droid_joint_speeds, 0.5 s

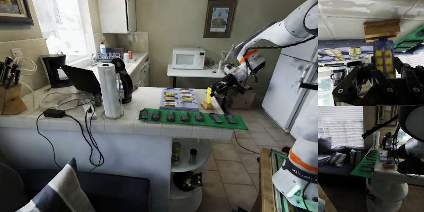R joints -32 3 -15 -131 62 109 -121, 471 -226 90, 56 61 -56, -66 73 14, 48. Camera 225 698 460, 50 -74 -45, -83 -56 1

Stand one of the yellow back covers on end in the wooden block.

[0.00, 0.06, 0.00, -0.01, 0.04, 0.02, -0.07, 0.91]
